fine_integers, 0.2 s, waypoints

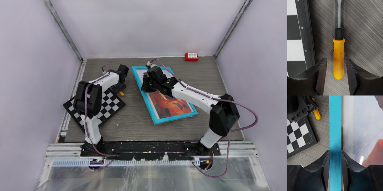R 333 30 158, 56 50 -66, 31 -87 -39, 20. L 401 213 28, 34 34 -88, 69 -72 -2, 33. Camera -116 16 856, 50 2 -87, 0 -100 -2
33345,3027,15806,-24766,-2175,-9086,1953,40059,21297,2790,-26615,-10545,-6675,3321

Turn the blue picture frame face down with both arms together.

37807,3810,17481,-24956,3655,-9888,12,41666,18262,11270,-30553,-11557,-8362,3578
